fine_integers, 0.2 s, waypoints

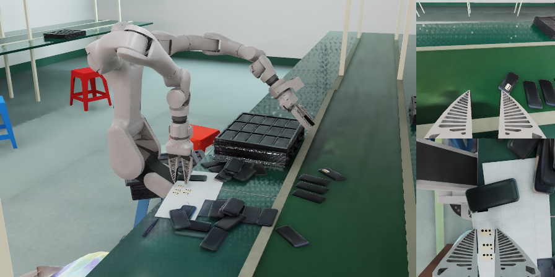R 300 -166 32, 0 0 -100, 100 3 0, 37. L 722 281 163, 70 -8 -71, -10 -100 1, 60. Camera 953 -1671 799, -32 88 -34, 94 34 0
29985,-16619,3155,-21914,-22476,-3,3741,72247,28095,16302,28608,-1359,11746,6018

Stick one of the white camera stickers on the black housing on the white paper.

29971,-16579,3129,-22044,-22372,-62,3811,69168,32159,18435,28584,-1463,11649,6025
